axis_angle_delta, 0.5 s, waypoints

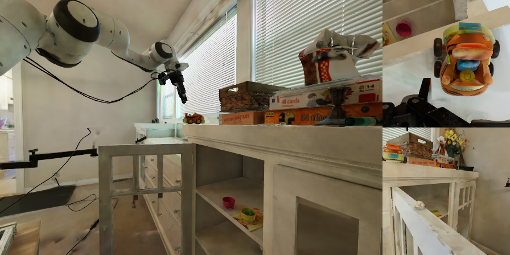R 729 232 509, 28 -19 -94, 54 84 -1, 88. Camera 192 -462 394, 64 77 -3, 77 -64 0

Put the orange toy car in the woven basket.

position: 2.3 -1.2 -8.1; rotation: 0.36 -0.59 -0.73 1.5; gripper: 8.8
